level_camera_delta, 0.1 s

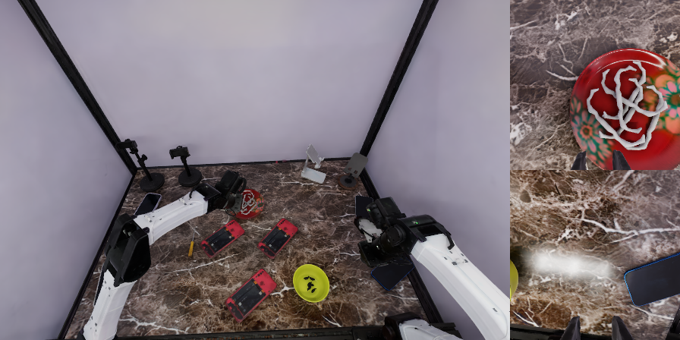R 319 693 271, -3 99 15, 98 0 20, 25. L -114 746 524, 10 83 55, 97 3 -22, 23. Camera 826, -2 73 68, 100 3 0

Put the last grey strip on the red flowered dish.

R500500500500500500499 L448480442491505500501
